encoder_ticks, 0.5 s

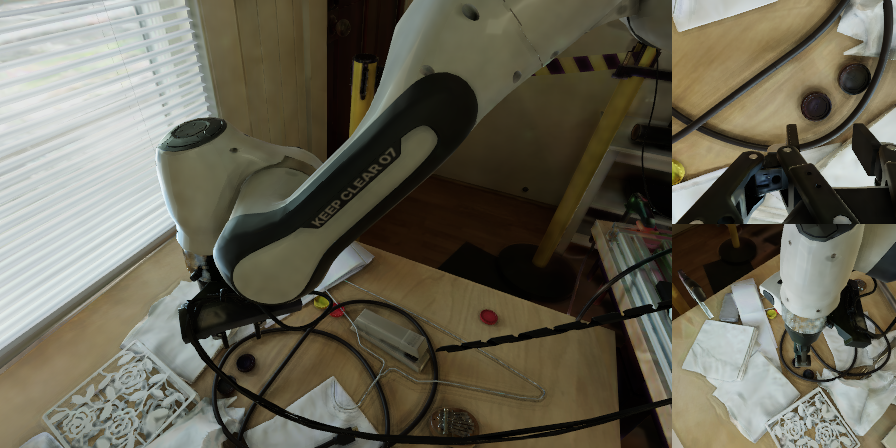R joints 17 54 -4 -82 3 136 67, 698 175 80, 0 -1 -100, 81 59 0, 45. Camera 472 479 600, 19 -74 -64, -97 -26 1
2242,2665,2004,1121,2084,3596,2810,45

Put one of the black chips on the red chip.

2249,2683,2002,1145,2089,3582,2828,46
